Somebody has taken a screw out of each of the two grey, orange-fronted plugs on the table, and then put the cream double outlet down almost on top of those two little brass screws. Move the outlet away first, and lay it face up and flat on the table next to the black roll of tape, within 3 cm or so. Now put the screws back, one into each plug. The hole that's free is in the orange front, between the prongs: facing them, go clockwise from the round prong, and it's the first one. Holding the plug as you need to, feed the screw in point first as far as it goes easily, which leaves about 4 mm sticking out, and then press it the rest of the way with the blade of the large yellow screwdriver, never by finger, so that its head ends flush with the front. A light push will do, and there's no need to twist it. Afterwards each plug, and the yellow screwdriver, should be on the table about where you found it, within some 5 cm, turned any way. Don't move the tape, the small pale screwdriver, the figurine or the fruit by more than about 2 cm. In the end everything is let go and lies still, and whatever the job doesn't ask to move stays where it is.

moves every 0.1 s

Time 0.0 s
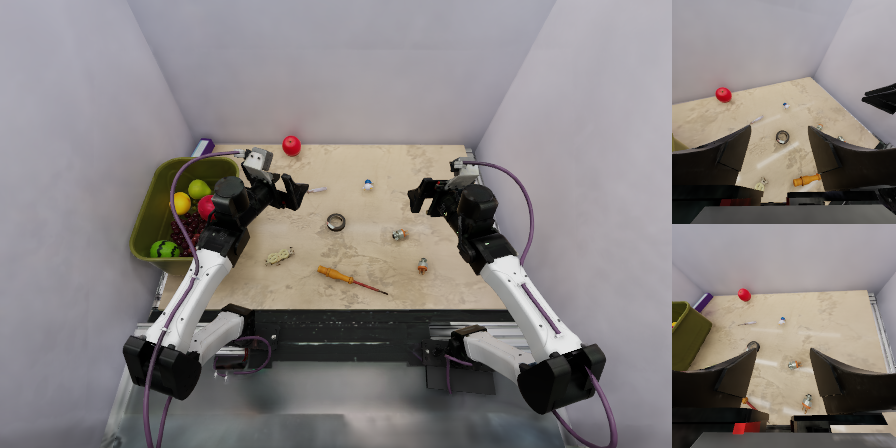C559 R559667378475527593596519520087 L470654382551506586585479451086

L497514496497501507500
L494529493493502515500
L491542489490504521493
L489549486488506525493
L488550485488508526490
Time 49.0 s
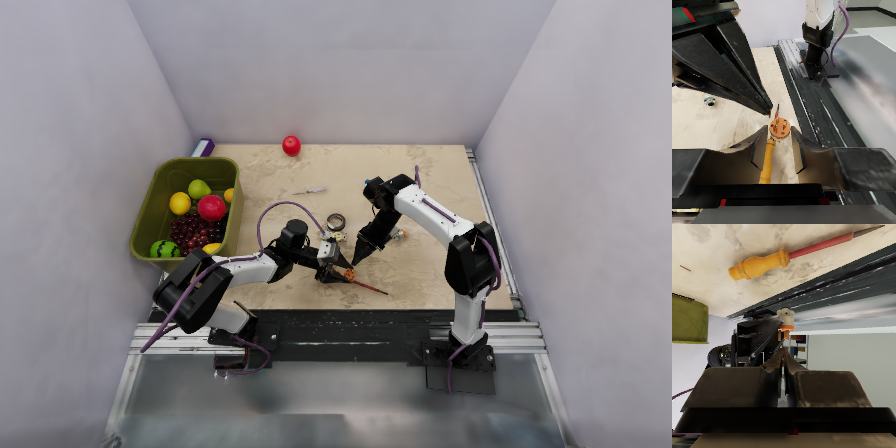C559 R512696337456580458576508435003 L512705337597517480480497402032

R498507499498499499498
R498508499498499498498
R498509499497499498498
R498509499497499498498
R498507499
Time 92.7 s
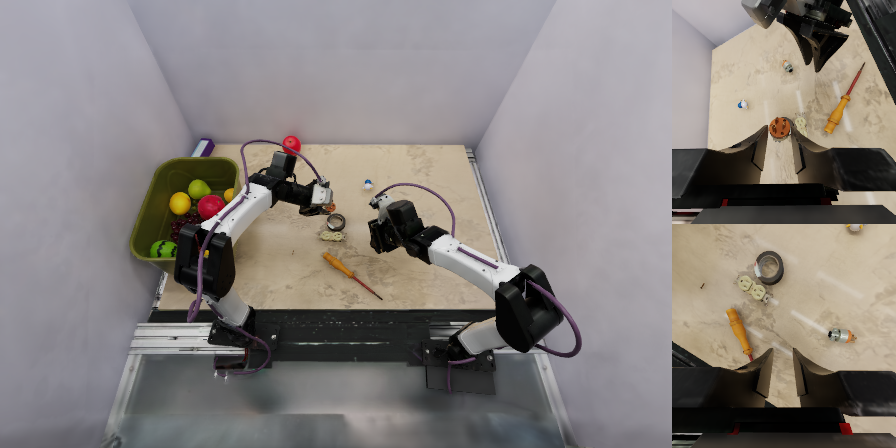C559 R534713364460575552586512549033 L499689383589546504486535408031

R537476505492510509500 L520506493514509515490
R535471507493510510500 L521509494513509515490
R534468509494509511500 L521511494513508515490
R534468509495509511500 L522513496512508515490
R535470507494509510500 L523517497512508516490
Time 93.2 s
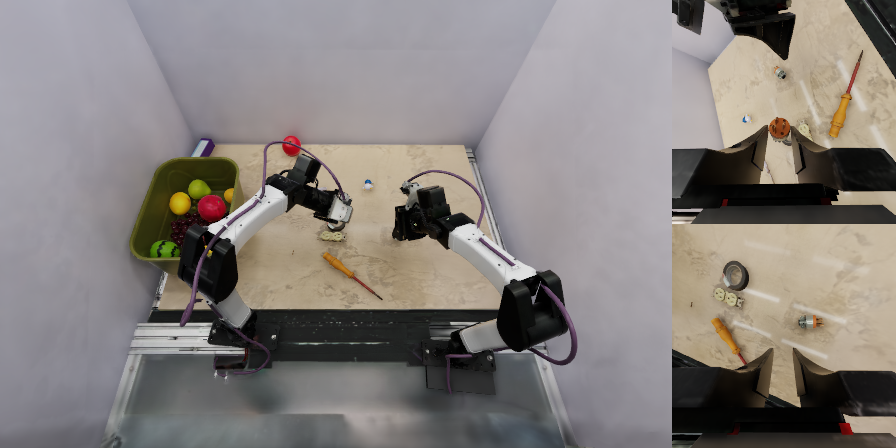C559 R551709370465578552593521530033 L510689377583556499467546418031

R534471507494509510500 L523520497512508516490
R534473507494509510500 L523521497512508517490
R534476507493510510500 L523520497512508516490
R534481506492510510500 L524519498513508516490
R533483506491509510500 L525520499513508516490
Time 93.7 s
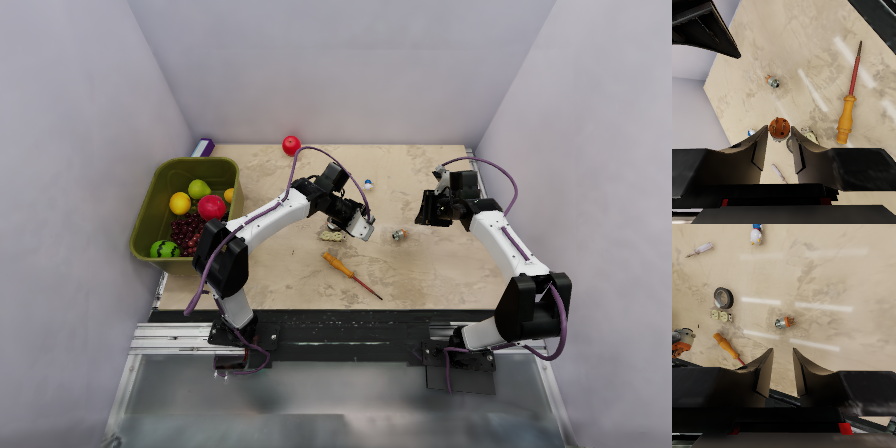C559 R567701376471579554595529510033 L522693371573568495449550430031

R533482506491509510500 L525522498513508516490
R534481506492509510500 L526522498513509516490
R534480505492510510500 L526523498514509516490
R520484500494506509500 L528524497514509517490
R505488496496501507500 L531525496515510517490
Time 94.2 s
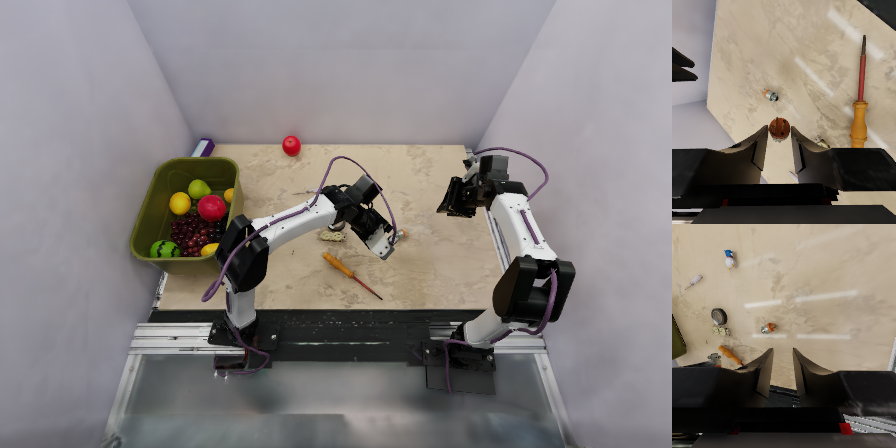C559 R583697381476582551594533491033 L536699366563578495433550446031

R493491492498498506500 L527524498514509516490
R490491493499496506500 L526525498515509516490
R490490496501496506500 L526526498515509516490
R490490497501496505500 L525524499515508516490
R491490498502497505500 L528526497515509516490
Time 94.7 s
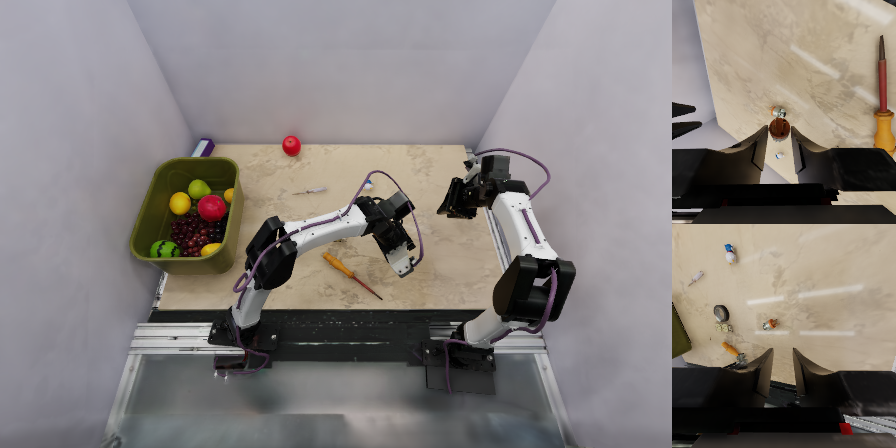C559 R581697380472583549593536491033 L550706360551586497420547463031

R494492499502498503500 L528528496515509517490
R496494499 L525527497514509516490
R499495499 L526528497515509517490
R500496500 L525529496515510517490
R501496500 L524528498515509517490
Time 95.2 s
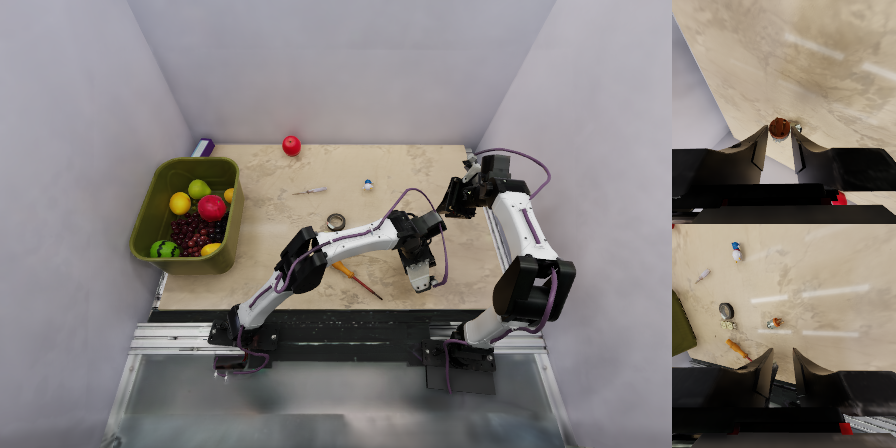C559 R580696379469582549592539493033 L565713355541591503411541481031

R501496500 L519533497514509517490
R501497500 L511537497513507516490
R501497500 L502534500511505515490
L496533503509503513490
L494527507507502509490
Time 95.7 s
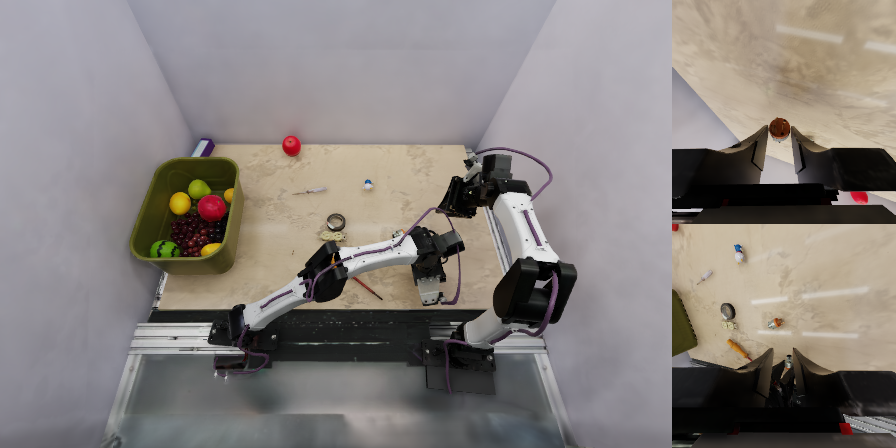C559 R580695379469581550592539493033 L573724351531595507405532493031

R501502500 L493524509506500507490
R501502500 L493523508506500506490
R501502500 L494520508506500505490
R501502500 L495521508505500505490
R501502500 L496519508505500504490
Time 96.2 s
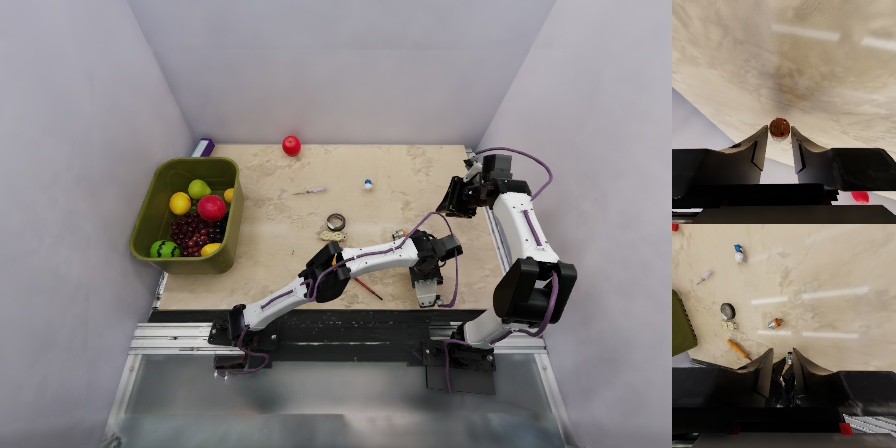C559 R580695379469581550592539493033 L572728351529595508405529494031

R501502500 L497518508505500504490
L496521508505499504490
L494523507505499505490
L494523507505499505490
L493519507505499505490
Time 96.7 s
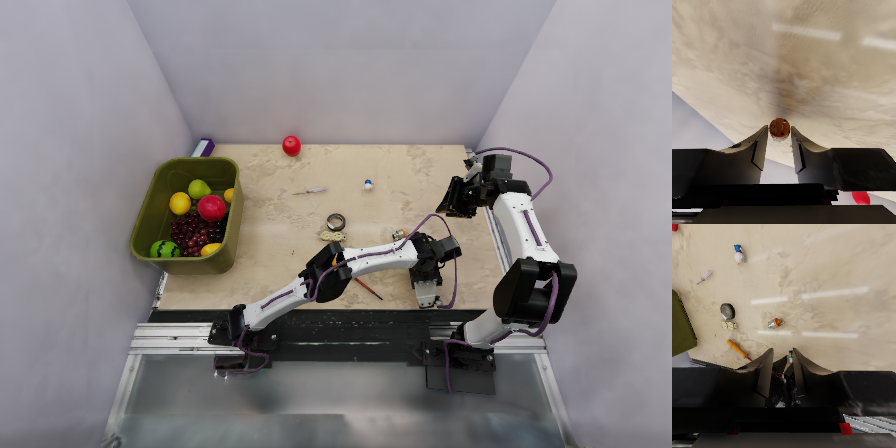C559 R580695379469581550592539493033 L572730352529595508405530494031

L495515507505499504490
L494514507505499504490
L494513507504499504490
L494512506504499505490
L495509506504500504490
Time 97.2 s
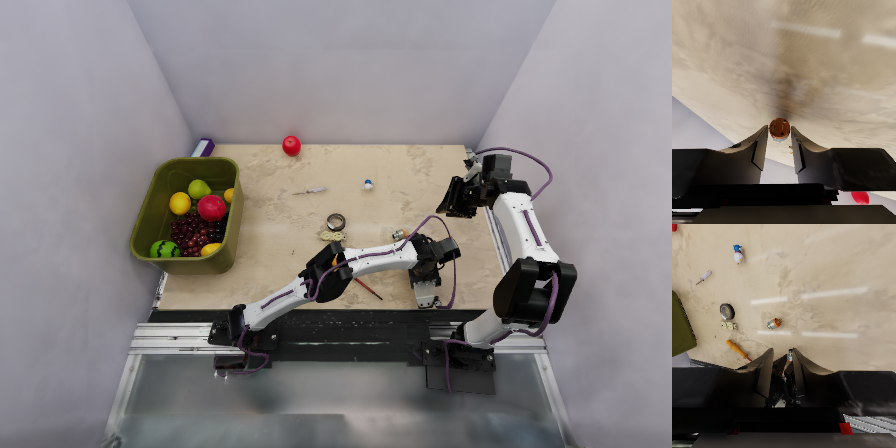C559 R580695379470581550592539493033 L572732352529595510405529494031

L496509504503500503490
L498507502
L499504501
L500503500
L500502499
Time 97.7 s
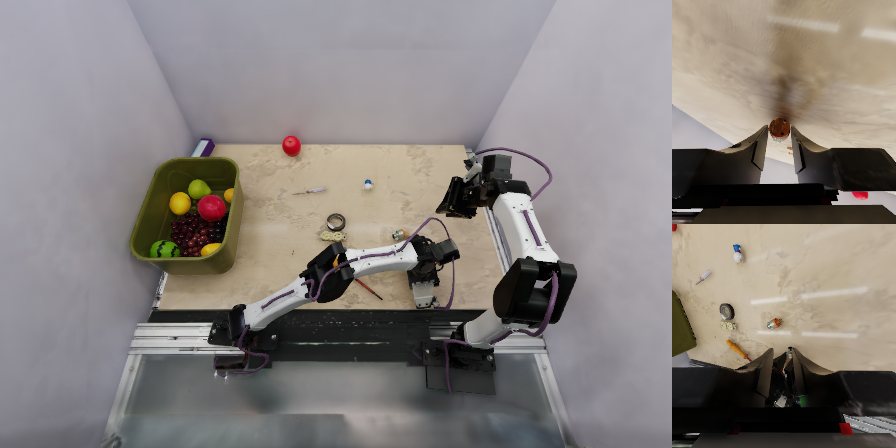C559 R580695379470581550592539493033 L571734354526596513404527495031

hold
hold
hold
L500497499500500500516
L500495499500500499516
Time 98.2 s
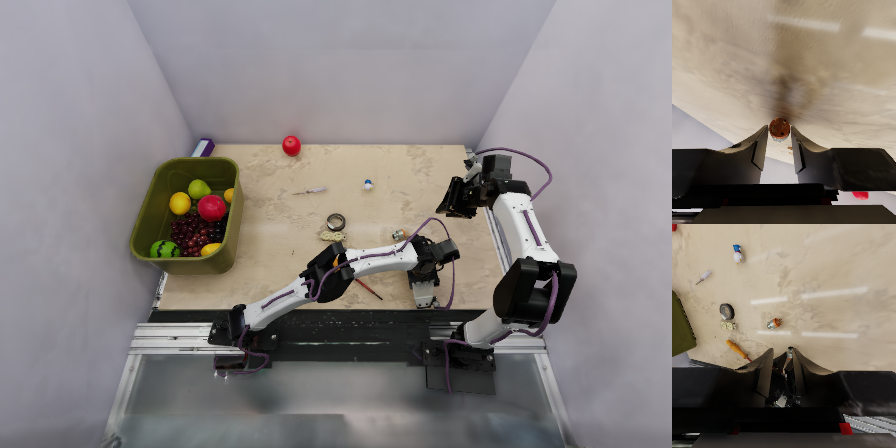C559 R580695379470581550592539493033 L571734354526596513404527495038

L502480499500500497515
L504465500501500494500
L506457501502500492500
L505448501502499490500
L505439501503498488500
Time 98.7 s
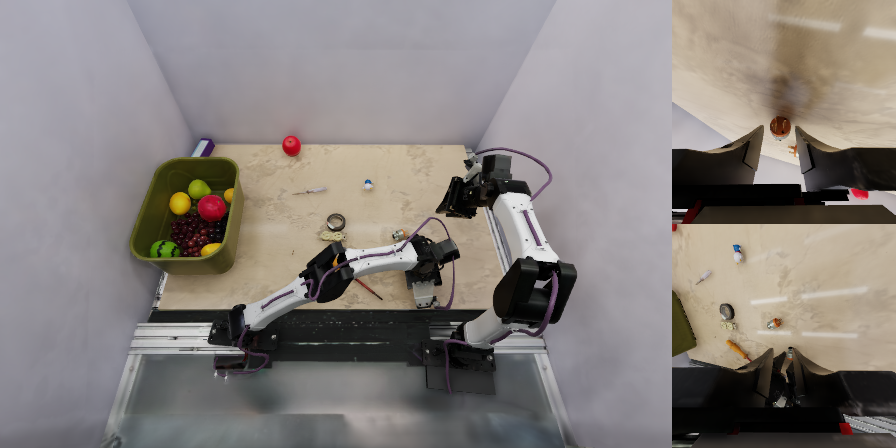C559 R580695379470581550592539493033 L571732354527595513404528495046

R494506501495507498500 L499439502502494486500
R489512502491514497500 L493445504501490484500
R485517502487520495505 L483458505499483483500
R483520503485524495505 L477467508497478481500
R487524503483527494506 L476471510497474479500
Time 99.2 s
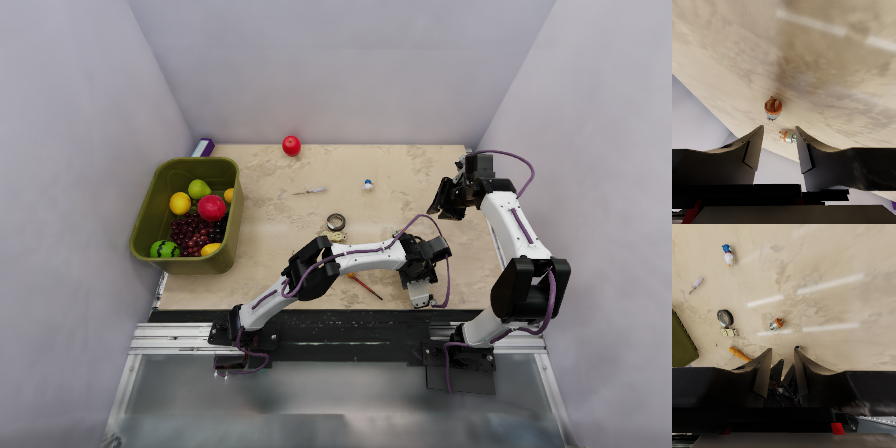C559 R574698379478585547592535480037 L565725352533593515407535487046

R490523504482529493500 L476470512497472477500
R491521503483530492505 L477468517497470476500
R490520502483530492500 L477468520497469475500
R490521499482531492505 L477468520497468475495
R491521498482531491500 L476471518497468476495
